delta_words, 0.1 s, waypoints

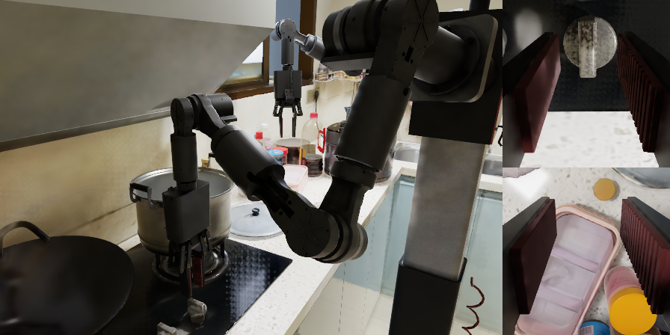R 130 291 1269, 2 99 -13, -100 1 -7, 36. L -123 469 639, 0 100 0, 53 0 85, 32. Camera 529, 0 31 95, 100 0 0

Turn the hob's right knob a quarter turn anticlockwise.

R down 1 tipaway 0 open 2 L right 2 down 17 near 1 tipaway 0 open 2
